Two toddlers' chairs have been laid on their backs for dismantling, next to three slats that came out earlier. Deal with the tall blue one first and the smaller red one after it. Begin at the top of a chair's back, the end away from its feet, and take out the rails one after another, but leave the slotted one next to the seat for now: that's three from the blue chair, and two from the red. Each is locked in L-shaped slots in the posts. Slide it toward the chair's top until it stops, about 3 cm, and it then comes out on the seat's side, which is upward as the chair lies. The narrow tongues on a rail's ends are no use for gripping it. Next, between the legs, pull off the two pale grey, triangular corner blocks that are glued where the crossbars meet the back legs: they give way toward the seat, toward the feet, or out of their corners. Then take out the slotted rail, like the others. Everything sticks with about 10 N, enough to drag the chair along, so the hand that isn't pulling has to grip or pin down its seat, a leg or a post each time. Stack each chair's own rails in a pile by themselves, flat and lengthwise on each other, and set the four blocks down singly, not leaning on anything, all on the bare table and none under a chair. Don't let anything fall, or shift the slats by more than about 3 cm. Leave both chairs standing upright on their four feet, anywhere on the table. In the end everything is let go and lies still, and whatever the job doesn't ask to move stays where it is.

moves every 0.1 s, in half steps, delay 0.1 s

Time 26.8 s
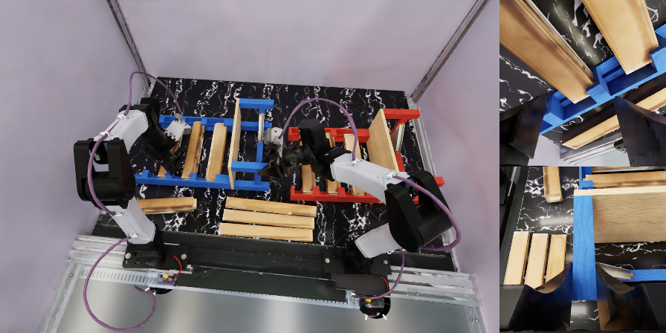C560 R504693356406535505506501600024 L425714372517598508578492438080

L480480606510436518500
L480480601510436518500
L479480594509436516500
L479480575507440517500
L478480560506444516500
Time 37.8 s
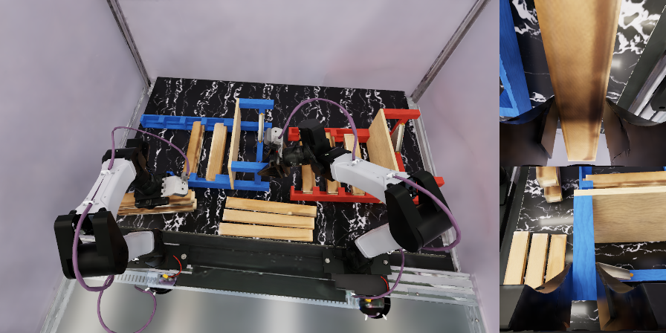C560 R504693356406535505506501600024 L420715337517598502504501400046

L499530501
L499528501
L500528503
L499528501
L499522501
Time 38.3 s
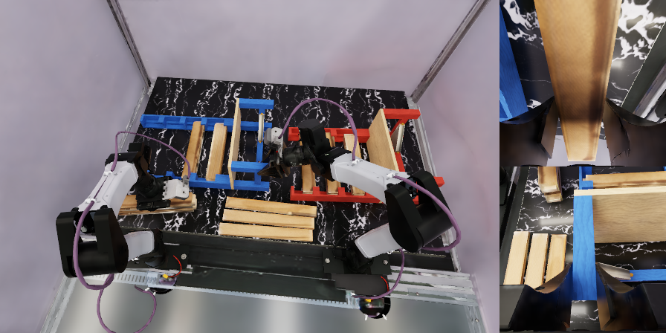C560 R504693356406535505506501600024 L420719337517598502503501400046

L500516500
L499512499
L499510499
L499510496
L499510496494498500490
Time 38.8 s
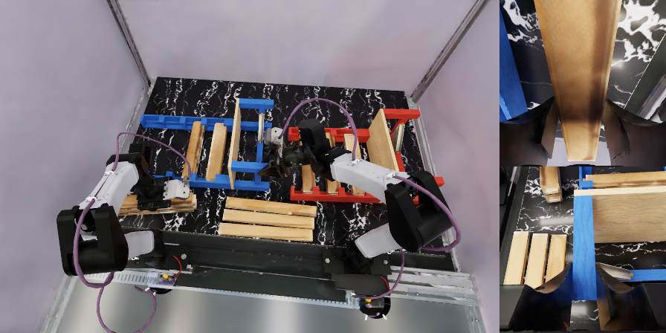C560 R504693356406535505506501600024 L420721337517598502503502400046

L499510496
L500506497
hold
hold
hold
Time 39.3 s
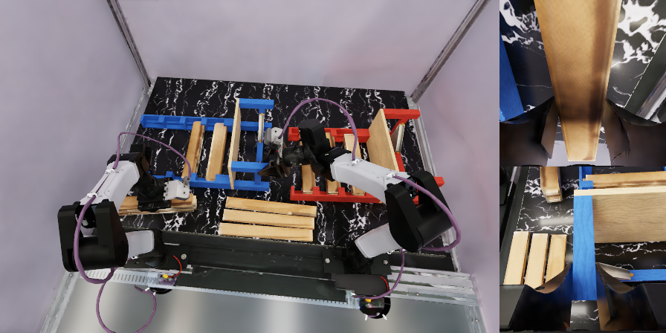C560 R504693356406535505506501600024 L419722337518598500503500400046

hold
L501500499499500499524
L500500500499500499524
L500500500500500500523
hold
hold
